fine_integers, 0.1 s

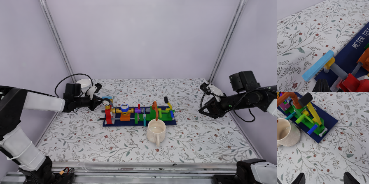R 251 -286 206, 47 47 -74, 68 -73 -3, 54. L 399 242 114, 62 -61 -50, -70 -71 0, 0. Camera -173 6 660, 77 2 -64, 1 -100 -2
25120,-28587,20552,-25088,-9791,-9465,5383,39941,24226,11371,22491,-9298,13022,0

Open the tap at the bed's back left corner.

24898,-28994,20619,-25395,-9487,-9697,5450,39941,24226,11371,22492,-9297,13009,0
